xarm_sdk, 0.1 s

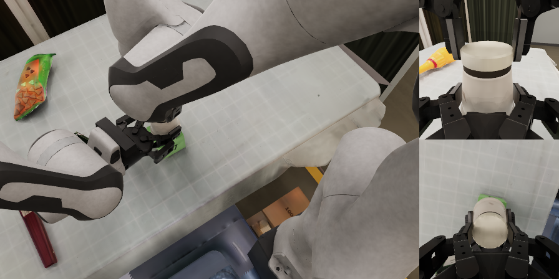R 389 -93 175, -1 1 -100, -96 -28 0, 49. L 390 -95 108, 33 -91 -26, -94 -34 0, 66. Camera -6 -9 826, 38 -20 -90, -47 -88 -1
right.set_servo_cartesian([389.4, -92.5, 175.3, 179.8, 0.6, -73.7])
right.set_gripper_position(487)
left.set_servo_cartesian([390.1, -95.0, 108.4, 179.9, -74.8, -70.0])
left.set_gripper_position(656)

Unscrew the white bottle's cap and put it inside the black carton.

right.set_servo_cartesian([386.3, -91.8, 178.0, 180.0, 0.0, -44.1])
right.set_gripper_position(87)
left.set_servo_cartesian([389.3, -95.2, 110.3, 179.8, -74.8, -70.0])
left.set_gripper_position(255)
